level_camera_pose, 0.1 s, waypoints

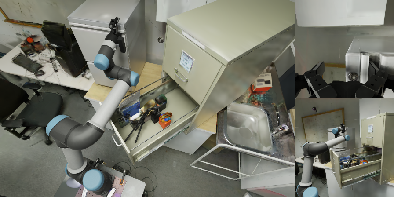R -170 469 847, 24 -16 96, 4 99 16, 85. Camera 1150, 0 82 57, 100 0 0
R458617462524484596504599516085

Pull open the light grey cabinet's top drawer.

R457616459524483595505599516085
